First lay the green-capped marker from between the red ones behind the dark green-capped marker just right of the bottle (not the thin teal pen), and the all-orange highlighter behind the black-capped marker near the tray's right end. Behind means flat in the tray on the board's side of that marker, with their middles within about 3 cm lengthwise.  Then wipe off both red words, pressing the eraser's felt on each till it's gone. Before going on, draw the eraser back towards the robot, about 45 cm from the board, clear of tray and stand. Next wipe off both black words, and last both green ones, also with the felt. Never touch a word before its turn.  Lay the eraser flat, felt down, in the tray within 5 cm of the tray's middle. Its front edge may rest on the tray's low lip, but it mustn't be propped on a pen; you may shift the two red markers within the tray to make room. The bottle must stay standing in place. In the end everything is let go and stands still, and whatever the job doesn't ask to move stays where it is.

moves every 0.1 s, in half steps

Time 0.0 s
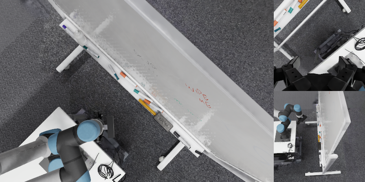C586 R455788229500600499506499400085

R512520513503506500500
R525538526504510499500
R543570548509520497460
R549586558511524497460
R559604568514528498460
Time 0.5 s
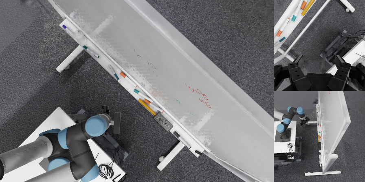C586 R461798236502600504496504400070

R560608570514528498460
R562610571513530499472
R562612571513530499482
R562610571513530499491
R560612572514530498500
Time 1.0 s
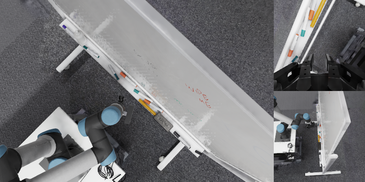C586 R478823253508599515472517406027

R559610571514530498500
R559610571514528498500
R556604565513526499500
R551600562511526500500
R538576546508520500500
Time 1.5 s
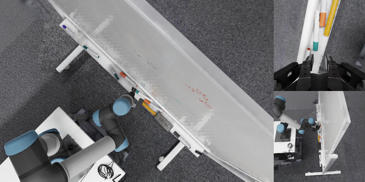C586 R491846268514596523453527416027

R529560536507516499500
R514530517503508500500
R503516509
R497504500
R497504500
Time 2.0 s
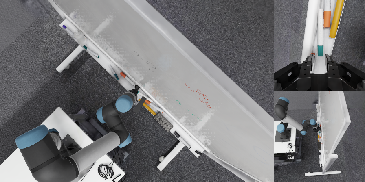C586 R494851272516596524449529419027

R497504500
R497504500
R497504500
R499504499
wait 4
R517516495
R536532491499500501500
R546544490494500506500
R543542493491500505500
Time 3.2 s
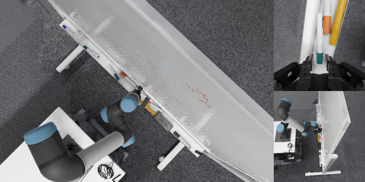C586 R499856271514596523448527419027

R530538497486500508500
R518536499483500511500
R508530503484500509500
R506524503490500507500
R503518503
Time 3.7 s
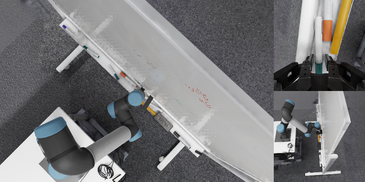C586 R503864270507599512447514416027

R504514502497500503500
R503508503
hold
R501500501499500499473
R501500501500500500473
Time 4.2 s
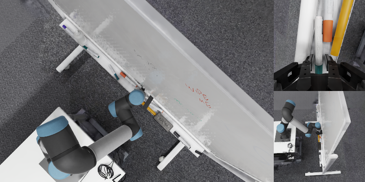C586 R503866270506599511447513416026

R501500501500500500474
R500496500500500500482
R500496500501500499482
R500500500500500500482
R500500500
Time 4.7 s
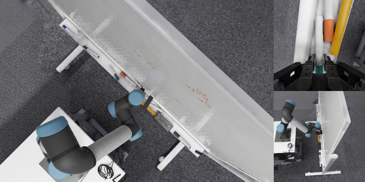C586 R502866270506599511447513416018

hold
hold
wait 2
R500484500506500497490
R500466500510500493490
R484438501520504486490
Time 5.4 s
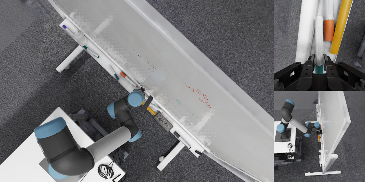C586 R502863270509599514447517417018

R472422502526506481490
R436424531523508484490
R411436560516508488490
R389462592509506495490
R390480602504506496490
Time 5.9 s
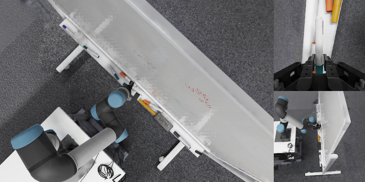C586 R487851278518595526445532423018

R389492610
R392494610501504499490
R392494610
R392498610501504499490
R389498610
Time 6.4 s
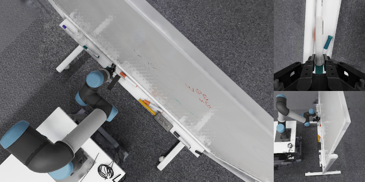C586 R462850303519595526443532424018

R391498609501506499490
R389496610
R391498612501504499490
R395498605501504499490
R400500601
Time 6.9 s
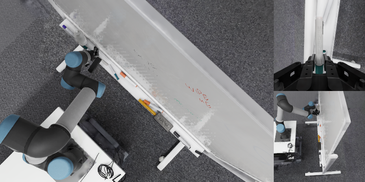C586 R435850329521594526441533427018

R422498577
R440498562
R471498530
R488500517
hold
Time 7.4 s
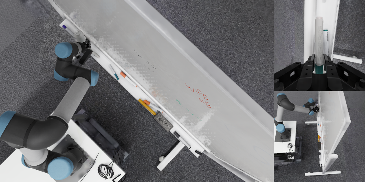C586 R425850338521594526440533427018

hold
R500498503
R500498503
hold
R515518516497502503490
R529536530491502505490
R530550532488502508490
R519548520490502507490
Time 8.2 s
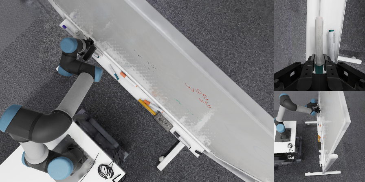C586 R429856343518596521439528426018

R508542509491502508490
R506534506491500508490
R503522503490500510490
R503516500491500508490
R501508499494500506490
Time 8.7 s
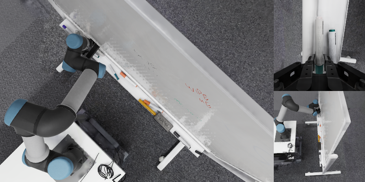C586 R430862344513598514437519425018

R501504499
R500502500500500500514
hold
hold
R500500500500500500496
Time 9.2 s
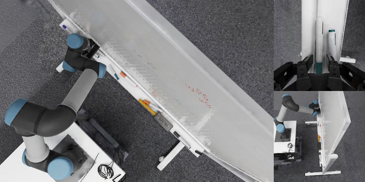C586 R430862344512598514437519425032

R500500500500500500489
R500500500500500500489
hold
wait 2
R501486499506500494500
R500474497513500490500
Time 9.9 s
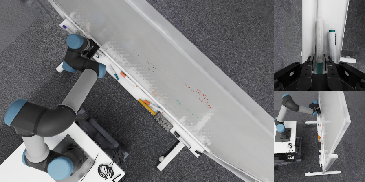C586 R430862344514598516437521425021

R502452476516504488500
R504440455513506490500
R531442413507510493505
R554456388504510496505
R584474376501508499505
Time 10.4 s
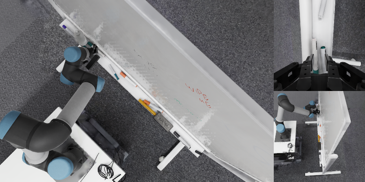C586 R436853327520596521434529430025

R597482384499504501500
R606488388
R608490390496500504500
R606492388
R608492390496500504500
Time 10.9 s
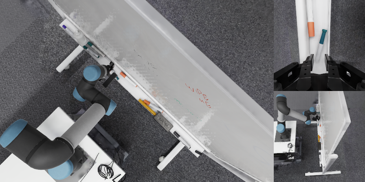C586 R460852302518597518433525430026

R606492388497500503500
R606490391496500504500
R605492390496498504500
R605492390
R606494388496498504500
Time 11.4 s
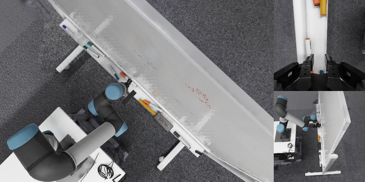C586 R484851277515598515433521429026

R606494388
R606492388496500504500
R605492390497500503500
R599492395496500504500
R596494401
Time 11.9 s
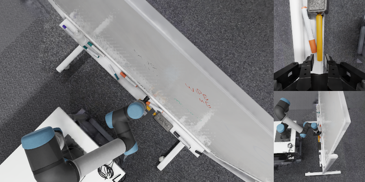C586 R507851253511599511432516428026

R576494423497500503500
R560496441
R529498470
R513498488
R500498500
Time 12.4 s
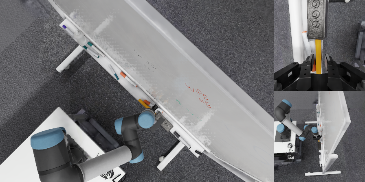C586 R517850243510599510432515428026

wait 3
R514522498493496507500
R527546494487494512500
R530560497484494515500
R520554498488496511500
R511542503493498507500
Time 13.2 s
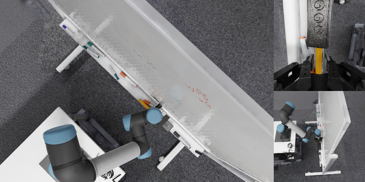C586 R521859242503600503434504425026

R506536503494500506500
R501526504
R500522503497500503500
R501512501
R500506500
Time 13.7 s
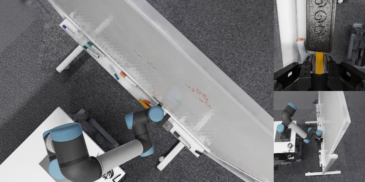C586 R522865242500600500434500425026

R500500500499500501475
R500500500499500501475
R500500500500500500475
R500500500500500500484
R499500501500500500484
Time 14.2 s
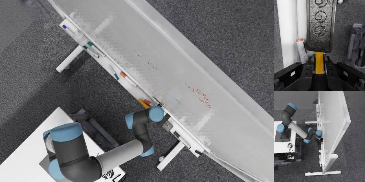C586 R522865242500600500434500425016

R499500501499500501484
hold
hold
hold
R497480497503500497490
